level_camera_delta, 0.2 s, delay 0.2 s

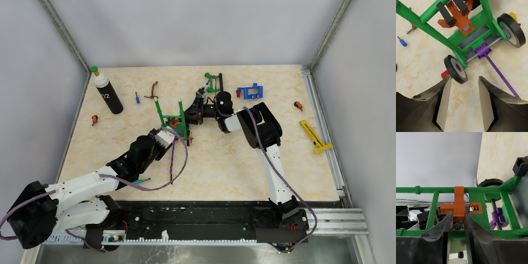R -101 840 546, -100 0 4, 0 100 -1, 15. L -178 835 438, 33 43 84, 76 40 -51, 39. Camera 946, -3 87 49, 100 4 0

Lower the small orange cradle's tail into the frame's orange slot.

R500507502499500499485
